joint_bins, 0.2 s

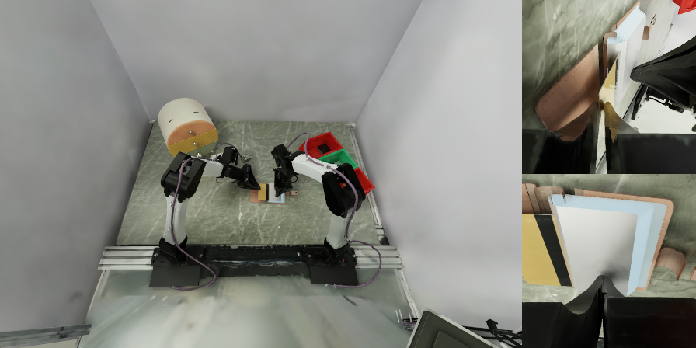R joints 30 109 71 -44 -7 32, 275 -98 33, 7 19 -98, -4 -98 -19, 0. L joints -25 124 67 0 54 -39, 310 -9 27, -4 -88 -47, -2 -47 88, 2. Camera -188 9 956, 52 -3 -85, -1 -100 3

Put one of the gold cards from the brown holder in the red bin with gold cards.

128 128 128 128 128 128 0 128 128 128 127 128 128 0
